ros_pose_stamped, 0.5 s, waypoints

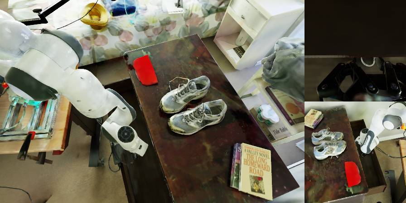R 462 -270 -281, 0 1 -100, -28 96 1, 51. Camera 568 -474 731, 2 46 -89, 100 -4 -1
pose: {position: {x: 0.4618, y: -0.2703, z: -0.2806}, orientation: {x: 0.140, y: -0.990, z: -0.006, w: 0.000}}
gripper: {position: 0.0514}

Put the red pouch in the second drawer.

pose: {position: {x: 0.4582, y: -0.2463, z: -0.0901}, orientation: {x: 0.141, y: -0.990, z: -0.005, w: 0.001}}
gripper: {position: 0.0510}
